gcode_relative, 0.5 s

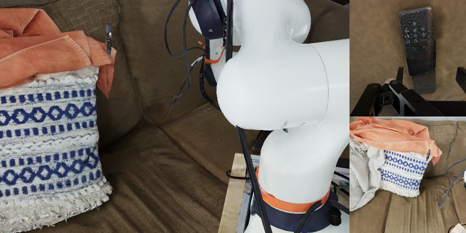R 690 78 220, 23 -9 -97, 35 94 -1, 75. Camera -668 27 1193, 79 19 -58, 24 -97 0

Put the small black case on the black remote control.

G91 G1 X0.2 Y0.4 Z-0.1
